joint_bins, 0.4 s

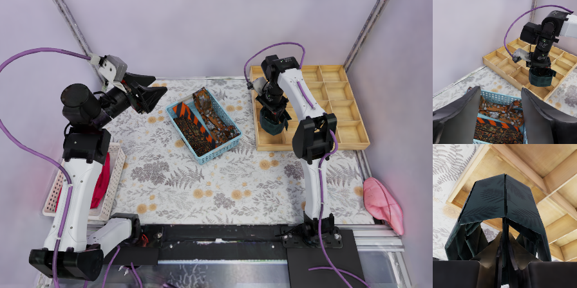R joints 15 134 133 -86 -1 -27, 421 -205 133, 7 4 -100, 66 -75 1, 4. L joints -3 59 70 -4 42 -7, 305 169 451, 70 -71 8, -71 -70 1, 47. Camera -171 -1 960, 50 2 -87, 1 -100 -2

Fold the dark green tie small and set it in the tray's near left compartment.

128 128 126 129 128 128 0 128 128 128 128 128 128 144
